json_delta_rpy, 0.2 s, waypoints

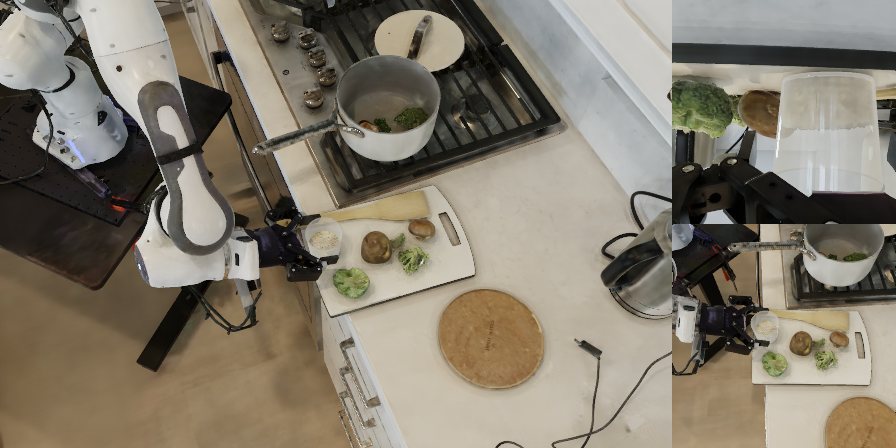R 649 -99 52, 66 67 -34, -71 70 0, 87. Camera 899 -623 1083, -21 47 -86, 91 41 0

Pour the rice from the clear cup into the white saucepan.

{}
